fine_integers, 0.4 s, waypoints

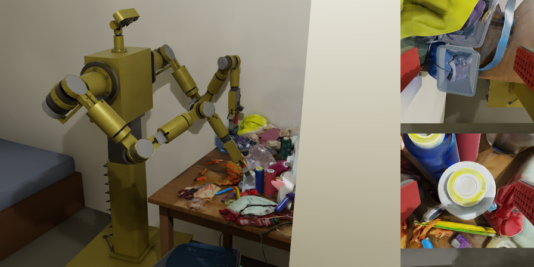R 621 -64 96, 46 23 -86, 45 -89 0, 83. L 410 432 128, 0 -2 -100, 1 -100 2, 83. Camera 990 -1676 884, -32 88 -34, 94 34 0
62145,-6430,9645,-28326,-6767,-7888,8300,41001,43188,12783,31220,167,70,8300

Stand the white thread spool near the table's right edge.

62236,-6511,9339,-28302,-6741,-7812,7118,40992,43167,12780,31224,160,73,8300
